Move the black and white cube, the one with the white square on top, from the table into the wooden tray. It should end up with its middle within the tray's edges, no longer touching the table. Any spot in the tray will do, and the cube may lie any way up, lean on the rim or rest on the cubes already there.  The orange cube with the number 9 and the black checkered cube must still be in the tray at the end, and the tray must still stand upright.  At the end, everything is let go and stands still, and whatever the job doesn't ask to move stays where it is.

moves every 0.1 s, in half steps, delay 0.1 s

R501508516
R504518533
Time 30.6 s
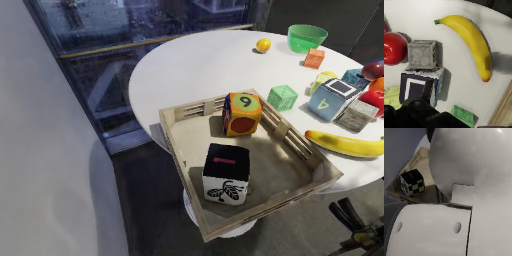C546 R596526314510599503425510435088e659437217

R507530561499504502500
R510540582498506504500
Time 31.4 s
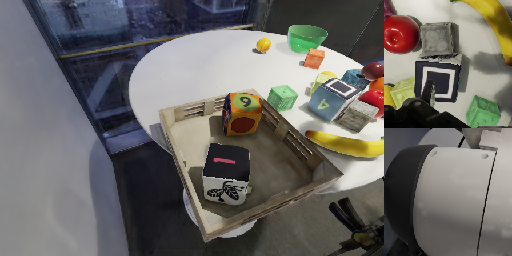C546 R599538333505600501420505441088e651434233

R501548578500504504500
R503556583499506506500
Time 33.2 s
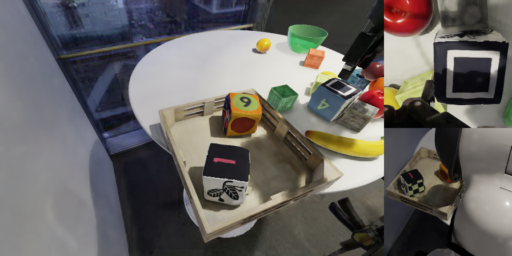C546 R600564350501600500416501446088e641436258

R501504512
R499500511
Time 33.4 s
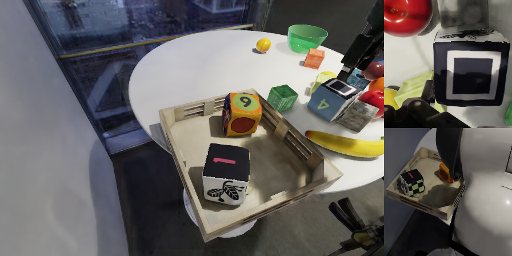C546 R600565351501600500416501446088e641436259

R499498511
R499498511
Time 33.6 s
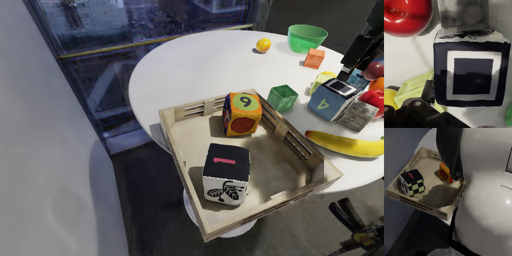C546 R600565351501600500416501446088e641436259

R501500512
R500500509
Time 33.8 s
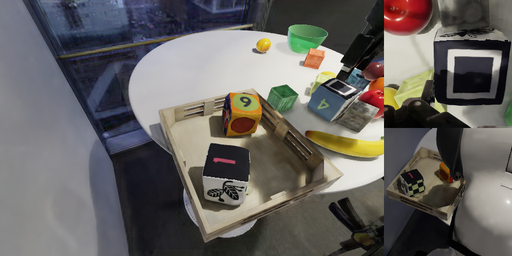C546 R600565351500600500416500446088e641436259

R499500506
hold
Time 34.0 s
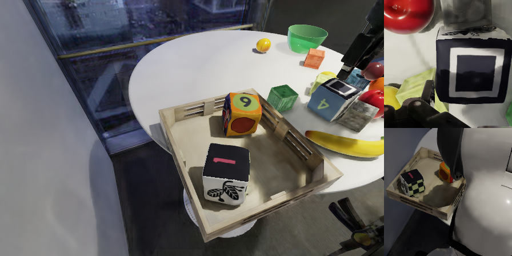C546 R600565352500600500416500446088e641437259

hold
hold
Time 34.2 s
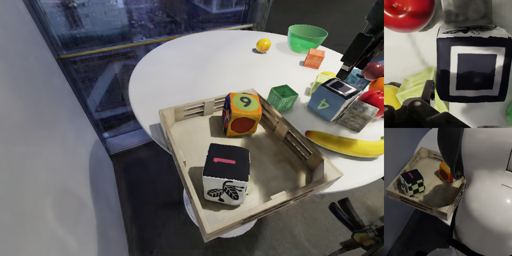C546 R600565352499600500416500446088e641437260

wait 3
R501506498
R503514499498502499500
R506522501
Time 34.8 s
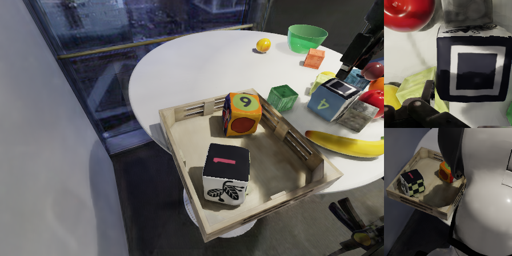C546 R600566352500600500416500446088e641437260

R508526502500504500500
R507528503
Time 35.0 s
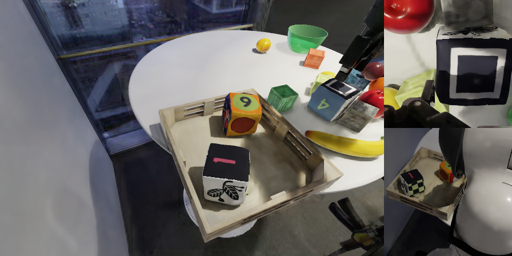C546 R600567352500600500416500446088e640437261

R506528501
R505528498
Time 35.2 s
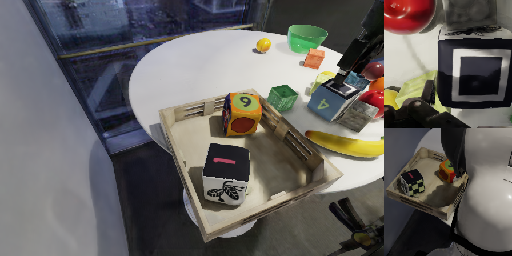C546 R600569353500600500415500447088e640437262

R504528497
R504526495
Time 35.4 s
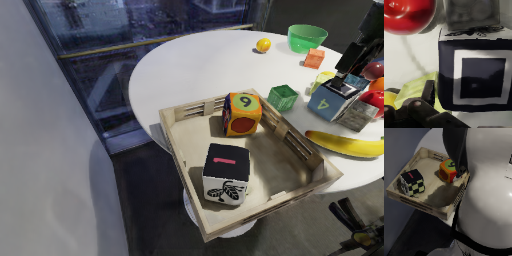C546 R600571353500600500415499447088e639438264

R504526495
R505526494
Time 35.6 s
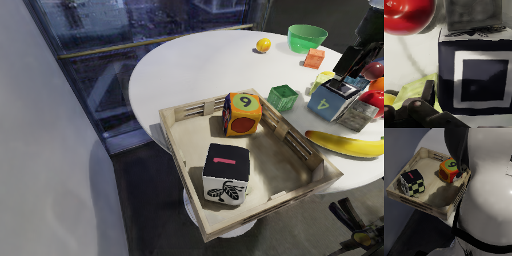C546 R600573353500600500415499447088e639438265

R505528494
R506528492
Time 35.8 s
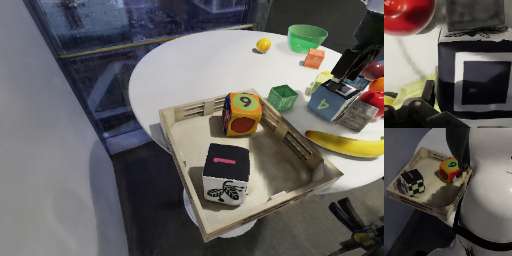C546 R600574353500600500415499447088e638439266

R506526492
R504518491
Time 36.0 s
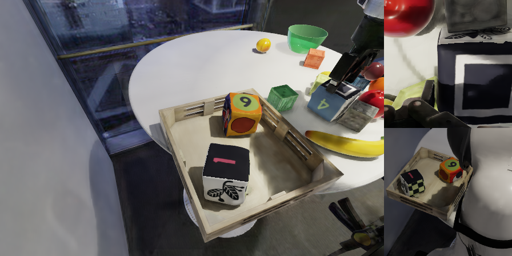C546 R600576353500600500415499447088e638439267

R504516491
R503516493
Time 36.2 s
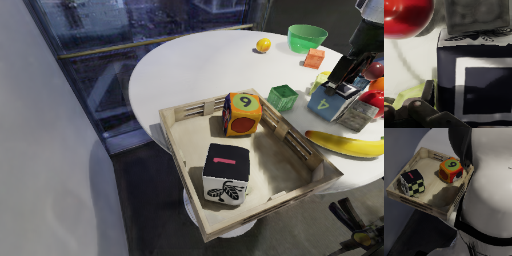C546 R600578353500600500415499447088e637440268

R504518491
R504516491
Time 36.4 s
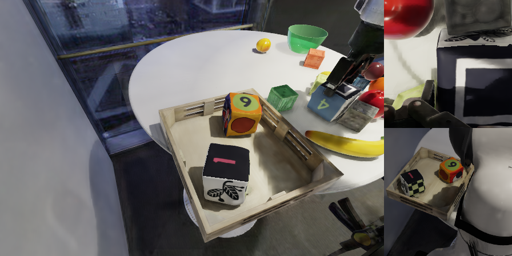C546 R600579353500600500415499447088e637440269

R504512491
R504506491
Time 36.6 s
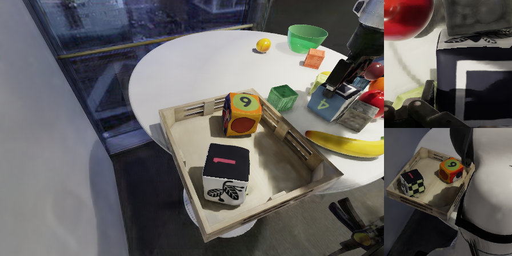C546 R600580353500600500415499447088e637441270

R504502491500504500460
R504502491500504500460
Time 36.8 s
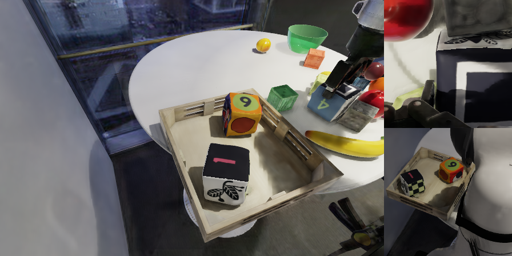C546 R600580353500600500415499447087e637441270

R503500493500504500460
R505500494500502500460
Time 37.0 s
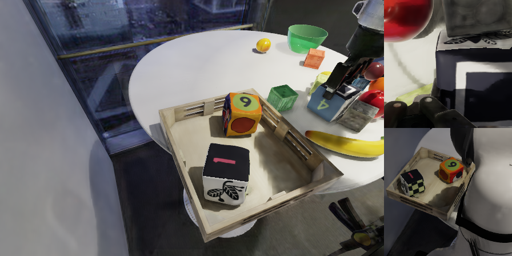C546 R600580353499600500415499447075e637441270

R503500493500502500460
R503500493501502498460
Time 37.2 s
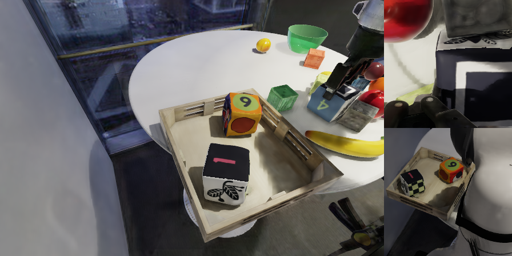C546 R600581353499600500415499447074e637441270

R503498493501502498460
R503498493
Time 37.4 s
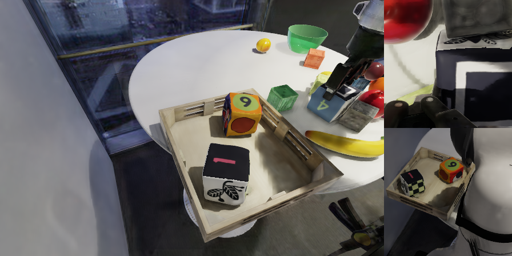C546 R600581353499600500415499448074e637441270

R503498495
hold
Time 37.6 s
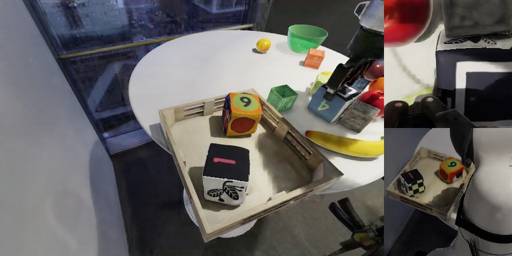C546 R601581352499600500414499448074e637440269

hold
hold
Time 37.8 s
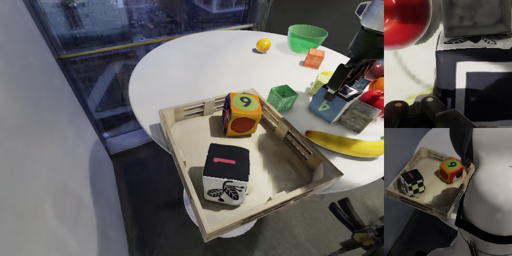C546 R601581352499600500414499449074e637440269

hold
hold
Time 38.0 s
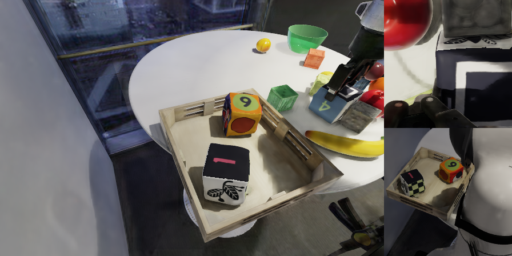C546 R601581352500600500414500448074e637440269

hold
hold
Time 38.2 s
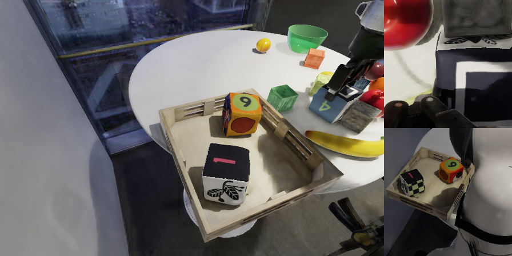C546 R601581352500600500414500448074e637440269

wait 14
R501482503
R501464503
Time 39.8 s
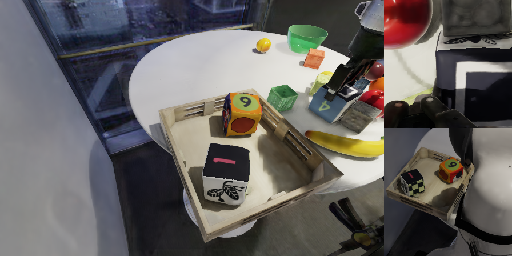C546 R601580352500600500415500448074e637440269

R502426501
R502392496
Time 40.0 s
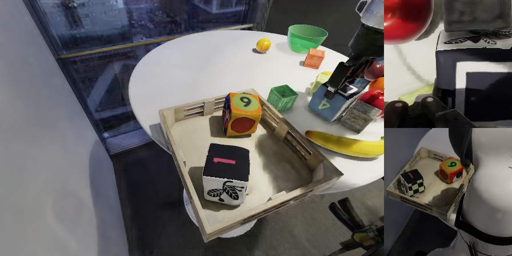C546 R600579353500600501415500448074e637440268

R496362485
R490346475
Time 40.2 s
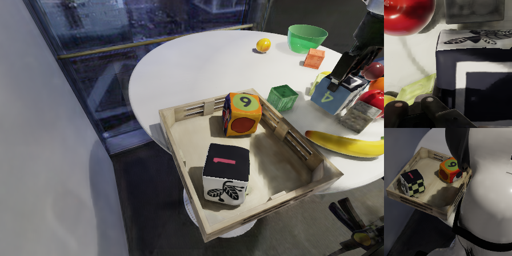C546 R600569354500600502415500448074e640438262

R466356451
R445372430496498500490
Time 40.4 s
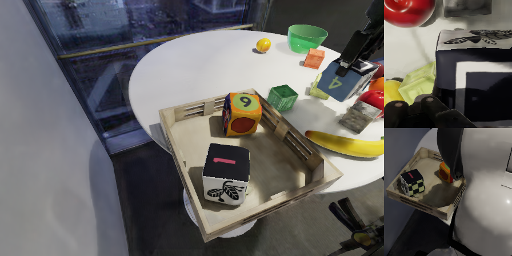C546 R598558353499600502414501448074e642436256

R433414417
R428448415496496500490
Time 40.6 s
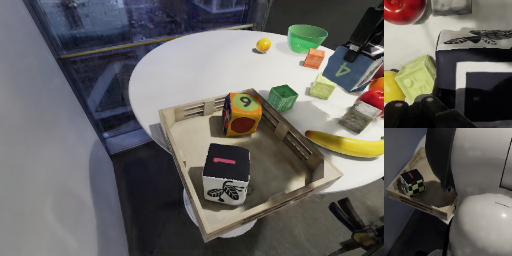C546 R595551349499600502415501448074e644435251

R429474417494496499490
R453492436494498499490
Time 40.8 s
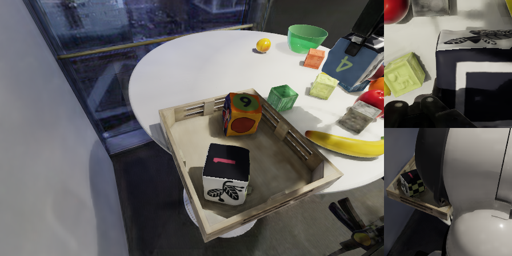C546 R588546344499600503415501447074e644434247

R456500435494498499490
R455502432494498499490
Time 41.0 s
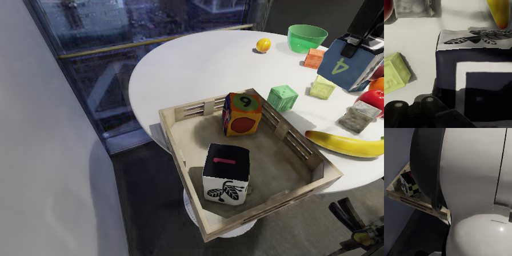C546 R583545340500600503416501446074e644434245

R444502422494498499490
R456500435
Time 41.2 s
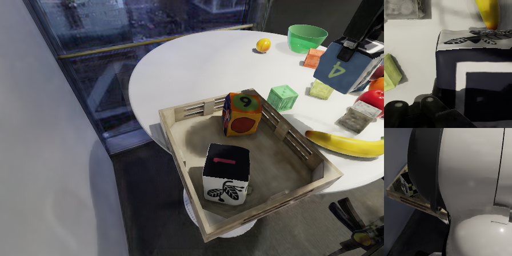C546 R580546336500600502416501445074e644434245

R455500432
R453498431496498500490
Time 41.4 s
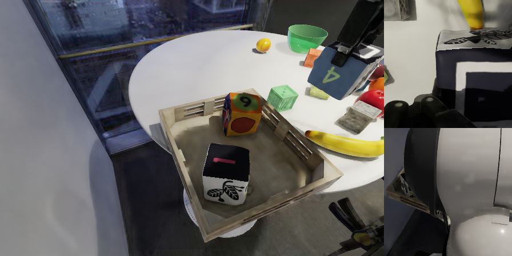C546 R574546331500600502417501445074e644434244

R444500422
R458500436
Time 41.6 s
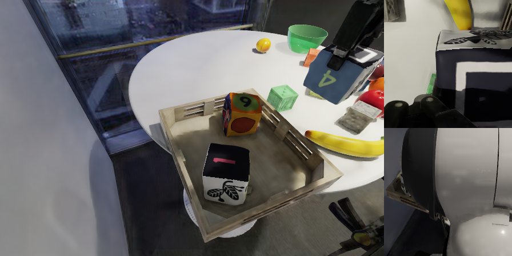C546 R571546329500600502417501444074e643434243

R456500435
R454500434494498499490
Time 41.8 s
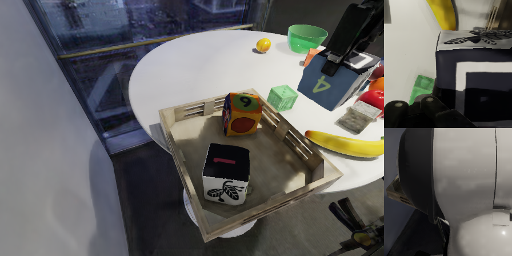C546 R566545324499600502417501444074e643434242

R445502425
R456500439
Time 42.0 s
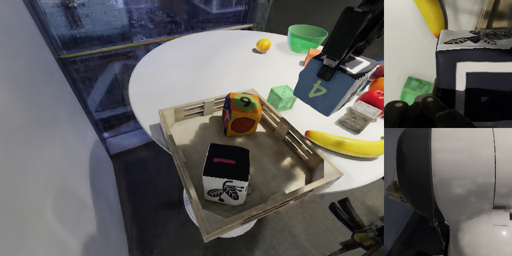C546 R562546320499600502418501443074e642434242

R454508438
R449514440496498500490
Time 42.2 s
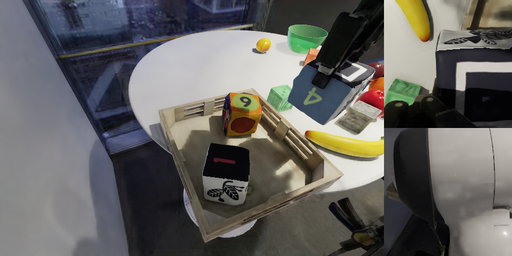C546 R558546316499600502418501443074e642434241

R448518442
R448542446
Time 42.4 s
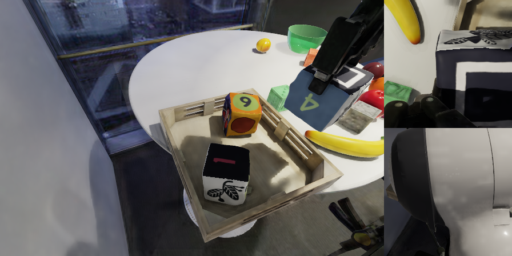C546 R554546310500600502419501442074e641434241

R448564455
R463562471
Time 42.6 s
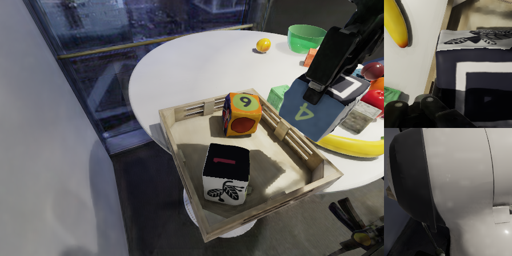C546 R552548308500600502419501442074e640434241

R479578483
R490588493
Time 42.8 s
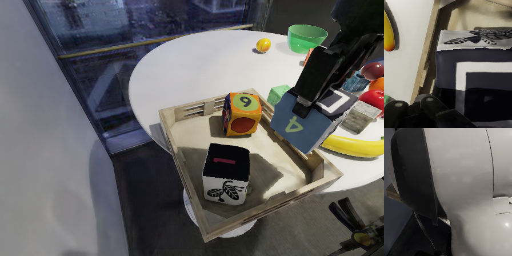C546 R548553305499600501419500442074e638435244

R496576498
R499580497
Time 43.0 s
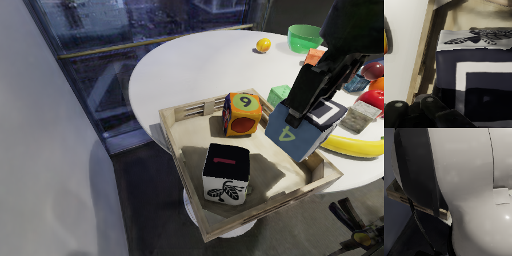C546 R548557305499600501418499442074e636435246

R499578497
R499574497
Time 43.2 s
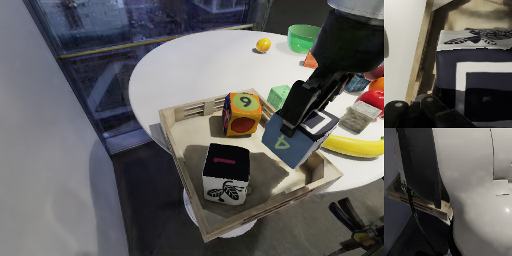C546 R548564305499600501418499442074e633436249

R499570497
R499560497
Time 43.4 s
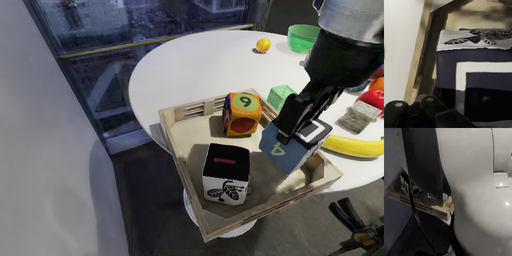C546 R548569305499600501418500442074e631437252

R499550497
R499542497
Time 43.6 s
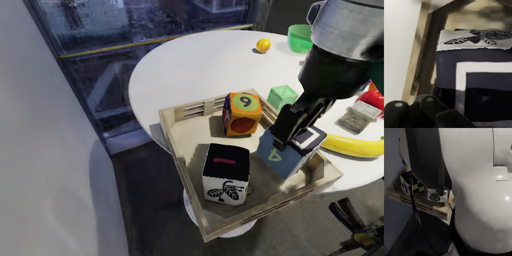C546 R548572305499600500418500442074e630437254

R499534497
R501528498
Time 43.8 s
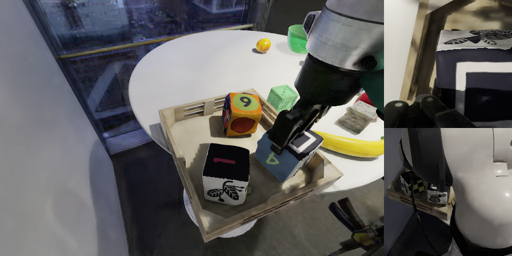C546 R548574305499600500418500442074e629438255

R501526498
R503526499
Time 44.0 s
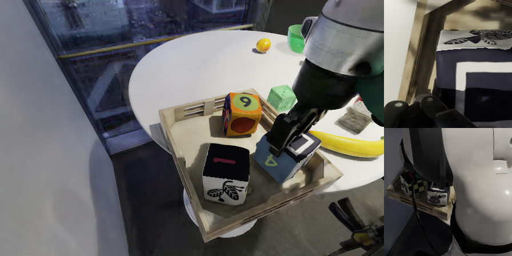C546 R548575305499600500418499442074e628438256

R503528499
R503526499
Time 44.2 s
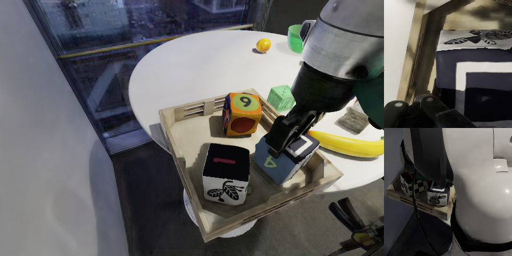C546 R548577305499600500418499442074e628439257

R503522499
R503516499
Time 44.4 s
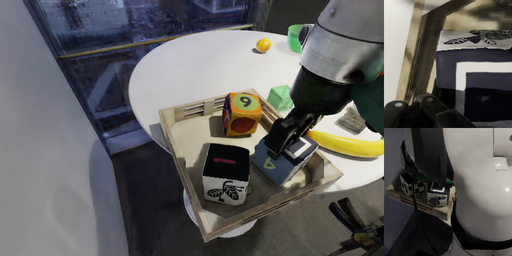C546 R548577305499600500418499442074e627439257

R504512500
R504510500
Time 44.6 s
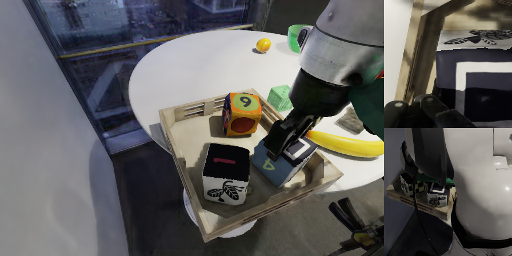C546 R547578305499600500418499442074e627439258

R504508500
R504506502
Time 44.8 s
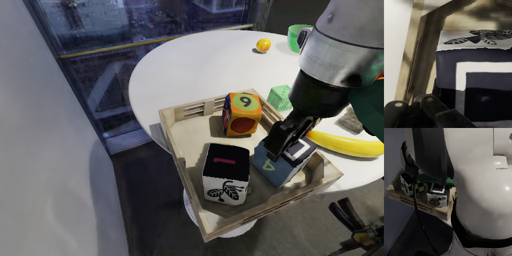C546 R548579305499600500419500442074e627439258

R502504501
hold
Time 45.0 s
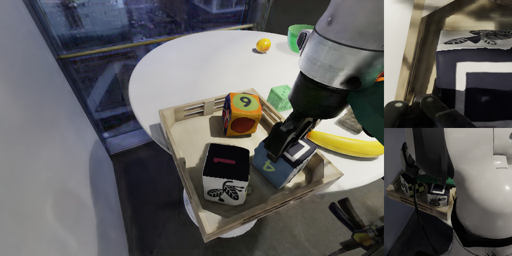C546 R548579305499600500419500442074e627439258

hold
hold
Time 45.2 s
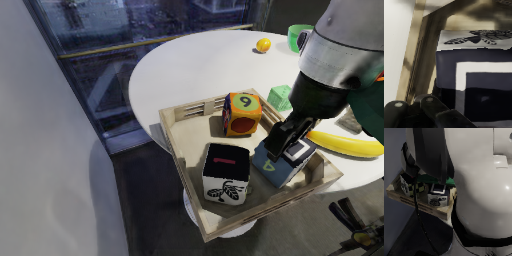C546 R548579305499600500419500442074e626439258

hold
R501500498498500499514
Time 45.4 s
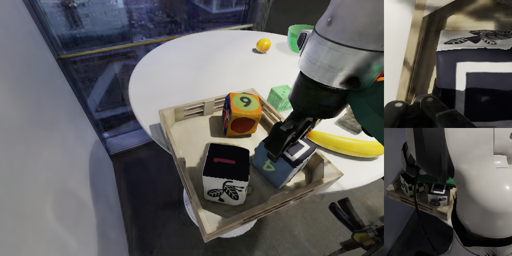C546 R548579305499600500419500442074e626439258

R501500498498500499514
R501500498498500499514
